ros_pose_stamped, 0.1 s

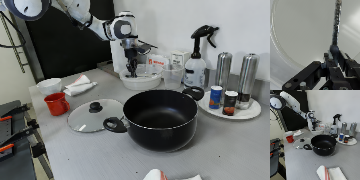R 767 71 56, -1 -3 -100, -84 -55 2, 16. Camera 257 -673 390, 51 74 -43, 79 -60 -10
pose: {position: {x: 0.7665, y: 0.0708, z: 0.0556}, orientation: {x: 0.879, y: -0.477, z: 0.002, w: 0.014}}
gripper: {position: 0.0156}

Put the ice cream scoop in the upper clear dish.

pose: {position: {x: 0.7732, y: 0.0743, z: 0.0403}, orientation: {x: 0.883, y: -0.469, z: 0.000, w: 0.000}}
gripper: {position: 0.0002}
